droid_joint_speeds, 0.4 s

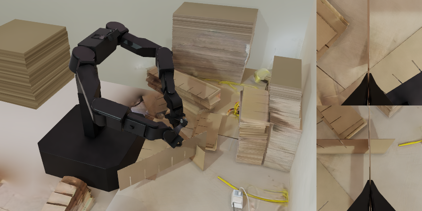R joints -67 44 71 -46 -63 51 36, 593 -331 193, 38 47 -80, 79 -61 2, 1. L joints 77 11 -111 50 102 23 -61, 507 -123 119, 6 -5 -100, -62 -79 0, 1. Camera 908 -1529 1274, -28 78 -56, 94 34 0

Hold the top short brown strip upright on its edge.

[0.12, -0.15, 0.05, 0.30, 0.32, 0.06, -0.42, 1.00, -0.04, 0.00, 0.07, -0.02, -0.10, -0.01, -0.05, 1.00]
